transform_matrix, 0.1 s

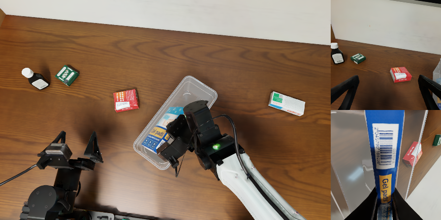R 312 5 103, 31 53 -79, 40 68 61, 15. L 243 260 176, 99 6 -12, 7 -99 11, 89. Camera 156 -1 761, 31 5 -95, 12 -99 -1
right matrix: -0.862 0.401 0.310 0.312 0.507 0.684 0.525 0.005 -0.002 0.610 -0.792 0.103; gripper: 0.015
left matrix: 0.113 0.074 0.991 0.243 0.115 -0.991 0.061 0.260 0.987 0.107 -0.121 0.176; gripper: 0.089

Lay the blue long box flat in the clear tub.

right matrix: -0.848 0.430 0.309 0.309 0.530 0.686 0.499 0.001 0.002 0.587 -0.810 0.089; gripper: 0.009
left matrix: 0.113 0.074 0.991 0.243 0.115 -0.992 0.061 0.260 0.987 0.107 -0.120 0.176
